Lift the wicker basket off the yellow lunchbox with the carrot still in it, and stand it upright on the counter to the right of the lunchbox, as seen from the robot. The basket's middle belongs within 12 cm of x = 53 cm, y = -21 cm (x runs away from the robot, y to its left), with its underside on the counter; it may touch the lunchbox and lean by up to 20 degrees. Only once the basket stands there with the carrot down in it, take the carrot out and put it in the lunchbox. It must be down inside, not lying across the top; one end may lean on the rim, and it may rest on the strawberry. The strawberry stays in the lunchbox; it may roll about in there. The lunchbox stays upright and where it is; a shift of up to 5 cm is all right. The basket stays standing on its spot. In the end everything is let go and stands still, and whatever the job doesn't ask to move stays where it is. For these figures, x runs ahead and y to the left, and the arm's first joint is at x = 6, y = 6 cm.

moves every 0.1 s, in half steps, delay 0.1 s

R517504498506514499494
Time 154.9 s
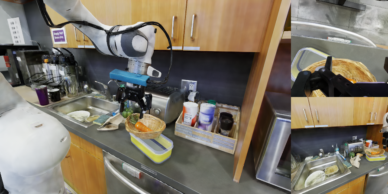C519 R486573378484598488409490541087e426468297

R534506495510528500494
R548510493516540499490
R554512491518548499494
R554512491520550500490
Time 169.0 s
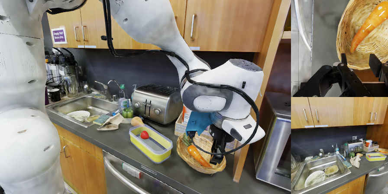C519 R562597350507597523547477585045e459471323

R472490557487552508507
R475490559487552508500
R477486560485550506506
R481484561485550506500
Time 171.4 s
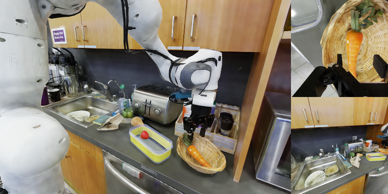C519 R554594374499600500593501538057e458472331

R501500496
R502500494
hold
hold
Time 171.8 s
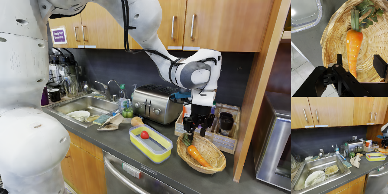C519 R554594373499600499593501537057e458472331

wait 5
R499528504501504498500
R501556508501510498500
R502580511501514498500
R502594514501518498500
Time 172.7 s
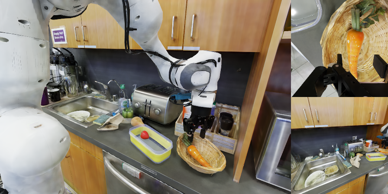C519 R554597373499600499593501536057e459473333

R501592516501514498500
R502582514502510497500
R502566511505508496500
R501554508505506496500
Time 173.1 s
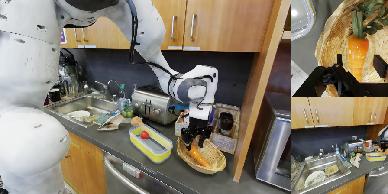C519 R554609374499600497595502531057e464477340

R501540506507504498500
R502530504507502498500
R503520502507502498460
R503512502507500498460
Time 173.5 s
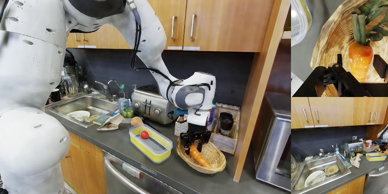C519 R554615375499600497596502529054e466479343

R503506502507500498460
R503504502507500498460
R502506501507500498465
R502506501507500498466
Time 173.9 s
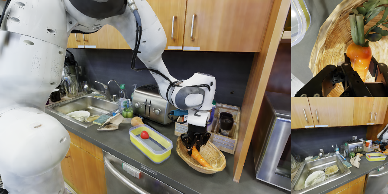C519 R554615375499600497596502529034e466479344

R500506500506500499466
R497506498
R494504498
R494504498
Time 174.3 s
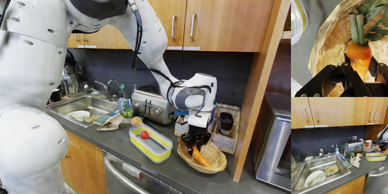C519 R555616376500600499596501529034e467479343

R494504498
R492482497
R491460498
R484426501
R476396502
R458374506
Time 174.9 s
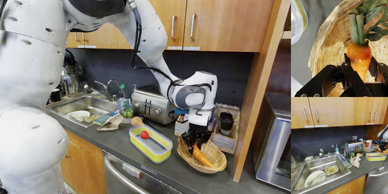C519 R556612376500600500595500530034e465478341

R444364511
R447398507
R456436499
R467472490
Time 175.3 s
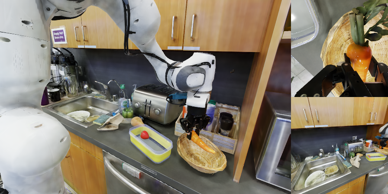C519 R552596379501600502595499531034e459472333

R478492486494504501490
R482496487494504501490
R488494493
R491490498
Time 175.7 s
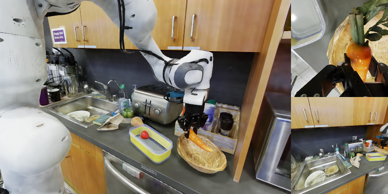C519 R549595378500600500595500530034e456471330

R496490499
R498492499
R501496498
hold
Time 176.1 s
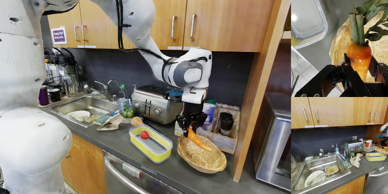C519 R549594378500600500596500529034e456471329

hold
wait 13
R475498514503494502490
R446494525505488504490
R440492527506486505490
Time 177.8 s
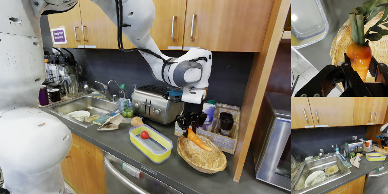C519 R548594378500600500595500530034e455470329

R420488530509484504490
R410482530514482505490
R399478531515480506490
R394476535516478505490
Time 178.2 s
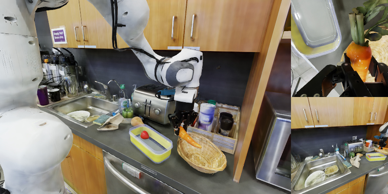C519 R538594383497600501593502537034e453469327

R391474535518478506490
R392476537518478506490
R395478536518480506490
R395480536518480506490
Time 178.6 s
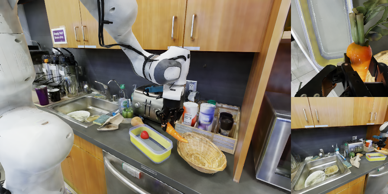C519 R525592388494600506588503548034e448468320

R406482535518482506490
R408498533518482506490
R409514534519482504490
R431516525515486504490
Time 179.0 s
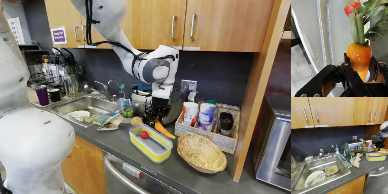C519 R512591393489599510582503557034e444467316

R450538517513490502490
R468556513513492502490
R482572507512496501490
R495584504507498500490
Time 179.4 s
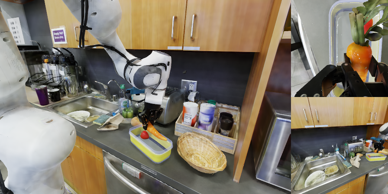C519 R504597396487598514578502562034e444467316

R504582501
R509578502
R510568503
R510560503
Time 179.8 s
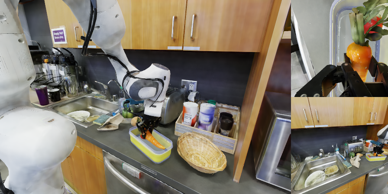C519 R503608396486598516578501563034e447468324

R510548503
R512540504
R512528507
R512522507
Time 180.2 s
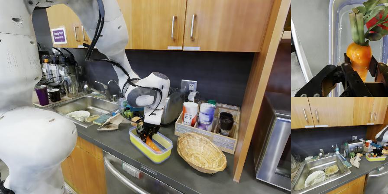C519 R503616395486598515578502563034e449469331

R511512508502502497514
R508510506501502498511
R508508506501502498511
R508508506
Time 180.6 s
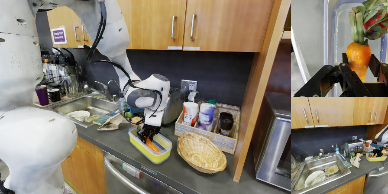C519 R503617395486598516578501563043e450470333

R510504507
R508502509
R507502508
R505502506
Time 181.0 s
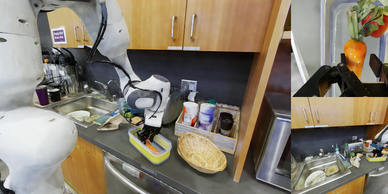C519 R503618396486598516578501563045e450470334

R503500502
hold
hold
R501470498
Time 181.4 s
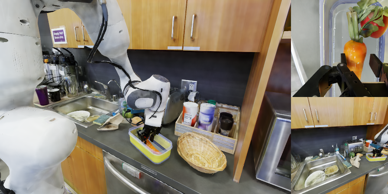C519 R504618396487598516578500562045e450470334

R502438497
R502400497
R494366495
R488344493502502504540
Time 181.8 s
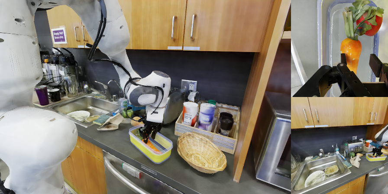C519 R506612397488598515577499563045e449469330

R485336486502504504540
R487378480500504503538
R488424476500504503528
R488464476496504502519
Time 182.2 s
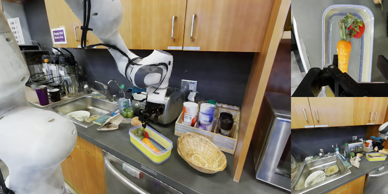C519 R506593399488598518577498563073e444467315

R488490476493504502509
R488498476493502502500
R490498477493502502500
R493498480
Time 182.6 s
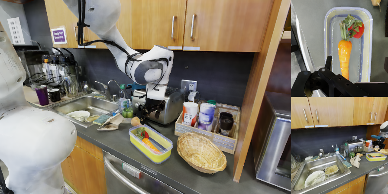C519 R505590398487598518578499563087e443466312

R495496486
R496494492
R495494496
R496494499
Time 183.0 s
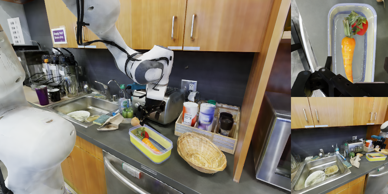C519 R505590396486598516578501562087e442466311

hold
hold
hold
hold
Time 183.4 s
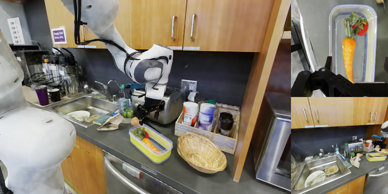C519 R504590396486598516578501562087e442466310

hold
hold
hold
hold
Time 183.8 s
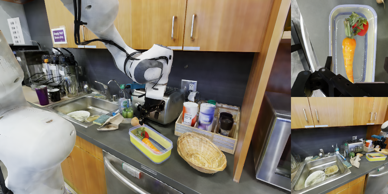C519 R504590396486598516578501562087e442466310

hold
hold
hold
hold
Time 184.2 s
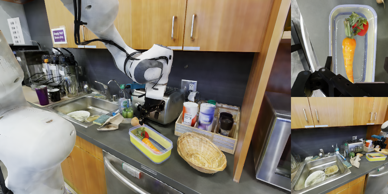C519 R504590396486598516578501562087e442466310

hold
hold
hold
hold
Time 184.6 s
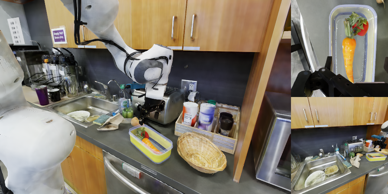C519 R504590396486598516578501562087e442466310

done
